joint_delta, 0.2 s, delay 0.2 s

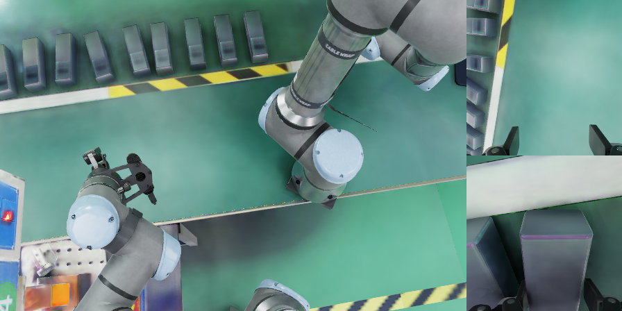R joints -19 -74 136 -171 -73 -222, 49 -779 28, 18 -38 -91, 90 44 0, 58. L joints -96 -83 -131 -28 73 118, 457 0 205, 42 -33 -84, -66 52 -54, 70. Camera 107 63 1045, 12 -25 -96, -90 -44 0

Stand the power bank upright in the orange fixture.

R499491496518500499451 L500500500500500500501
